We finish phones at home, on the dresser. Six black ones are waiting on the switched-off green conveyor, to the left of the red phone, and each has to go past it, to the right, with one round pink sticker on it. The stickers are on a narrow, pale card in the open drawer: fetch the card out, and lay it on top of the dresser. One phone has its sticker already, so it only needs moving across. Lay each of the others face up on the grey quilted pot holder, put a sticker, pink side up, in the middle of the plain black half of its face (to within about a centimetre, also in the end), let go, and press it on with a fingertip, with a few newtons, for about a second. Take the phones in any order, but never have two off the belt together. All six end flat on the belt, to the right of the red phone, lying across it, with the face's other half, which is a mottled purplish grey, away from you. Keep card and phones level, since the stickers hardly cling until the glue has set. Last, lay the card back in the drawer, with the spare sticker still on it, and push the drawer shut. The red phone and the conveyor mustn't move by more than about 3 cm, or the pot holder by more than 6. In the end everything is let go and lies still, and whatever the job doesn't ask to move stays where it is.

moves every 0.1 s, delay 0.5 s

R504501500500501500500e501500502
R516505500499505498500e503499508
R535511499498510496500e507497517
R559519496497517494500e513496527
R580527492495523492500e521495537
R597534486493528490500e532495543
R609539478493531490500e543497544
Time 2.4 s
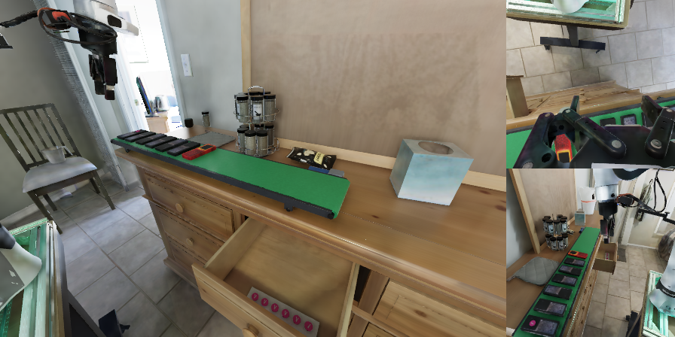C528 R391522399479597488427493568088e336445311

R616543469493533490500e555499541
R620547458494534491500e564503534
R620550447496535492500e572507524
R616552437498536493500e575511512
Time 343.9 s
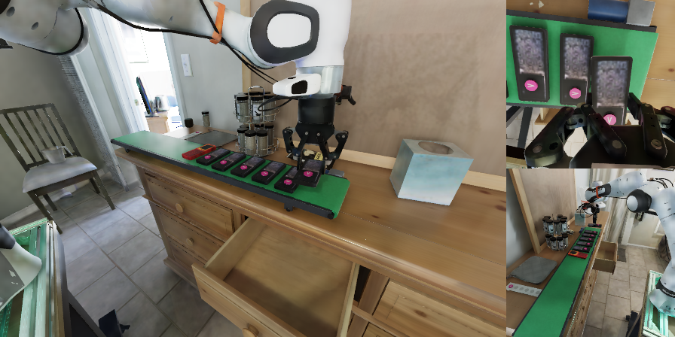C528 R533561357502600497588496452053e413481343

R504513504505502502490
R501514504505501502490
R501514504505501502490
R501512504505501502490
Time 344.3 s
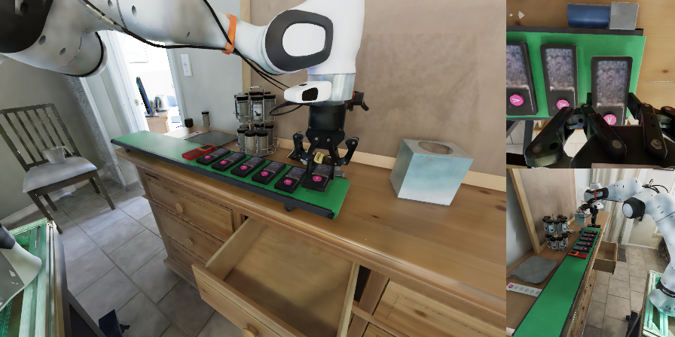C528 R538565357502600496585496447053e418488343

R502510504505500502490
R502508504505500501490
R502507504505500501490
R501506504505500501490
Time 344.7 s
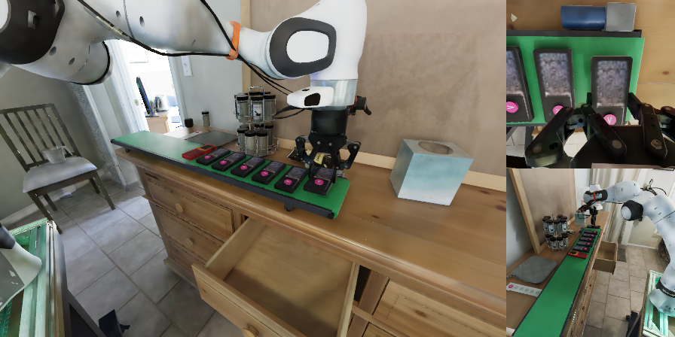C528 R539567357501600496584496446053e419491343

R501506504505500501490
R502506502504500501490
R502504501503499501490
R501503501
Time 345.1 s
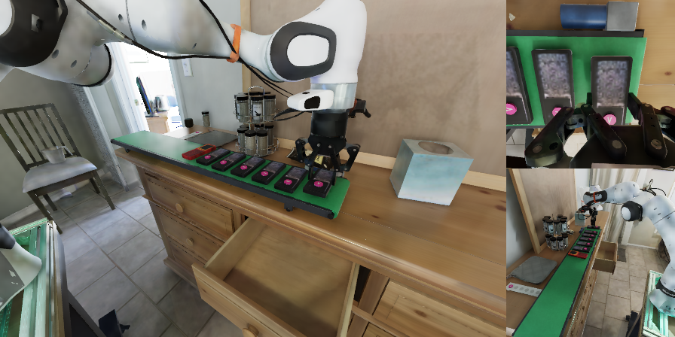C528 R539568357501600495584497446053e419492343

R500501502
R498499503
R497498502
R497498501
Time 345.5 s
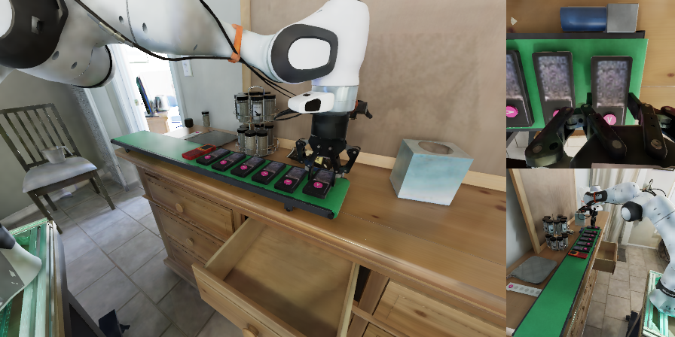C528 R539570358501600499583499445053e420492342

R497499500
R498499499
R498500499
hold
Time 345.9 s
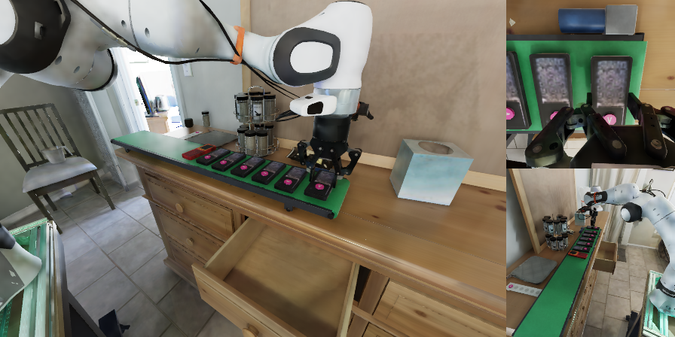C528 R540570358501600500584499446053e420493342

hold
hold
R499502500
R499504500
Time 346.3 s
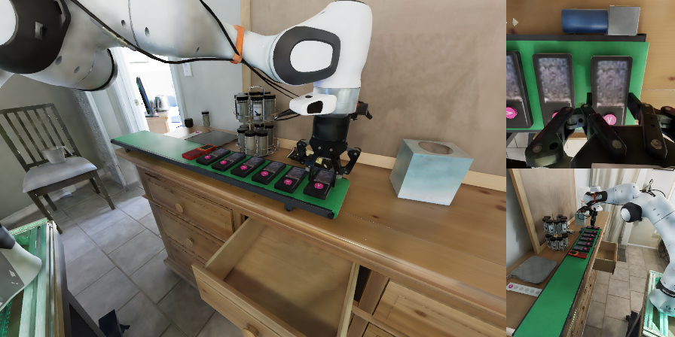C528 R539570359500600500584500446053e421494342

R499506500
R500509500
R500510500
R500511500
R501509500
R502507500
R502505500
R502504499
R502504499500501499514
R502504499500501499509
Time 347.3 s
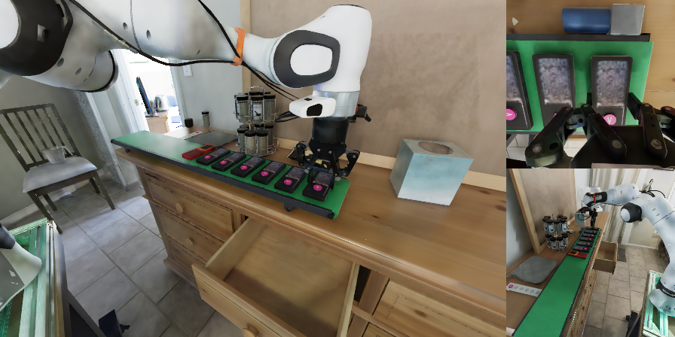C528 R539572359499600500584501446053e421494342

R502504500500501499509
R502503500
R502503500
R501502501
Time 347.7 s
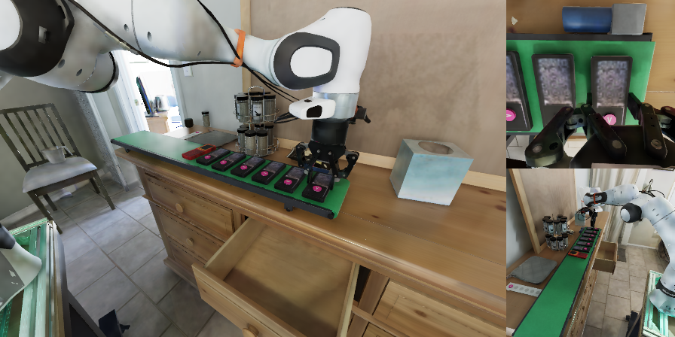C528 R539572359499600500584501446053e421494342

hold
hold
hold
hold
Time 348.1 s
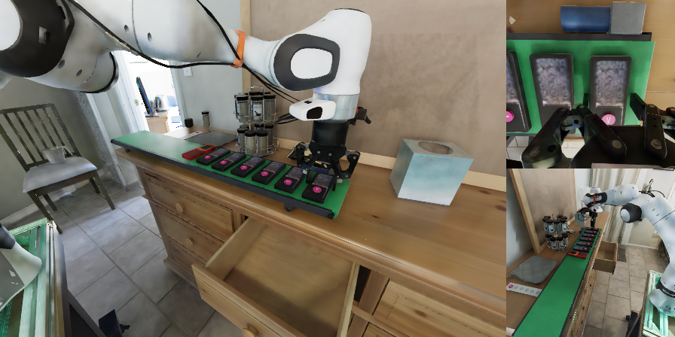C528 R539573359499600500584501446062e421494342

hold
R500491500
R499482500
R492471501500497500500
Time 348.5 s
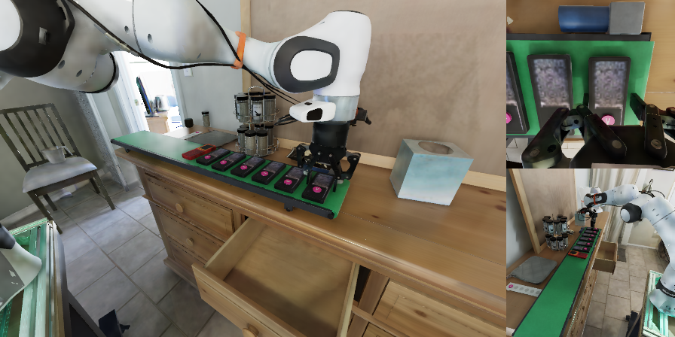C528 R539573359500600500584500446062e421494342

R485461502500494500500
R470465504499488501500
R455474505499483502500
R445485504498479502500
R440491503497478502500
R438494502497477501500
R437495502498476501500
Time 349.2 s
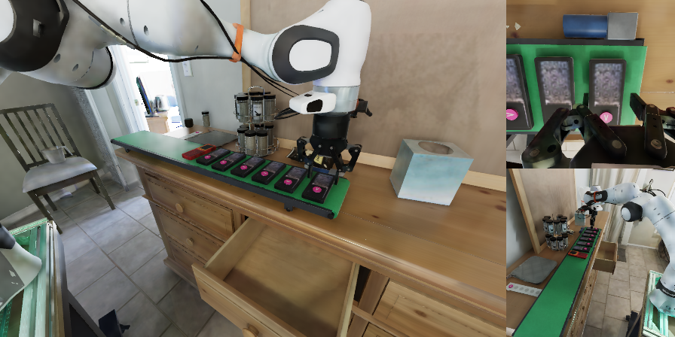C528 R539566361502600502586499449062e418489342

R438494503498475501500
R439493504498474501500
R441493508498472500500
R444493510499471500500
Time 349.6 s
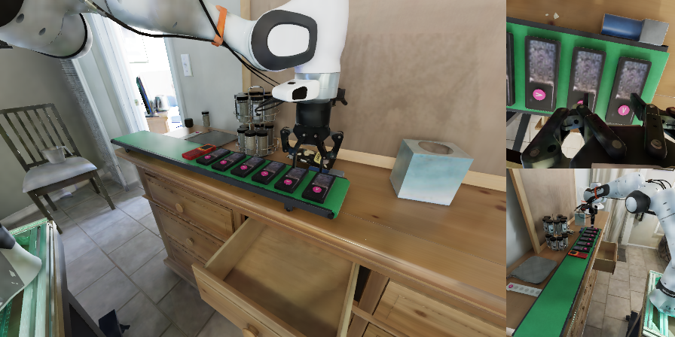C528 R527563365501600502594500466062e409477344

R447493512499470499500
R450493513499470499500
R454493513498470499500
R457493514498470499500
